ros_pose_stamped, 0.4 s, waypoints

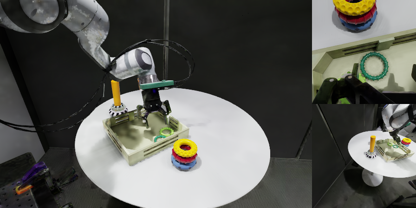R 626 -36 76, -25 -56 -79, -92 40 0, 84. Camera 187 -489 531, 60 64 -48, 72 -69 0
pose: {position: {x: 0.6256, y: -0.0358, z: 0.0760}, orientation: {x: 0.518, y: -0.792, z: 0.178, w: 0.271}}
gripper: {position: 0.0836}

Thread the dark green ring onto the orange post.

pose: {position: {x: 0.6340, y: -0.0397, z: 0.0607}, orientation: {x: 0.515, y: -0.796, z: 0.176, w: 0.265}}
gripper: {position: 0.0835}
